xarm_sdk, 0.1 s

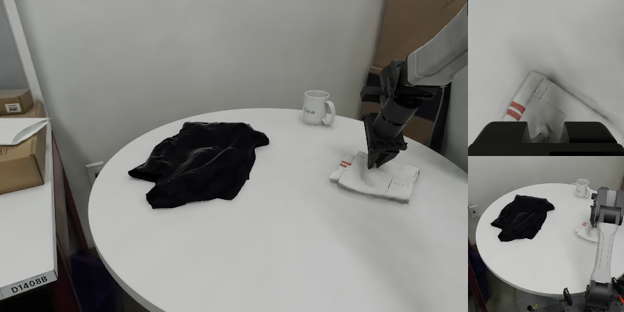R 520 -158 30, 49 -9 -87, -26 -96 -4, 9. Camera -54 298 406, 86 -17 -47, -20 -98 0
arm.set_servo_cartesian([519.7, -158.1, 29.5, -177.0, -29.8, -16.5])
arm.set_gripper_position(100)

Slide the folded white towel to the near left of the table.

arm.set_servo_cartesian([562.2, -204.2, 43.0, -179.6, -34.7, -20.6])
arm.set_gripper_position(0)
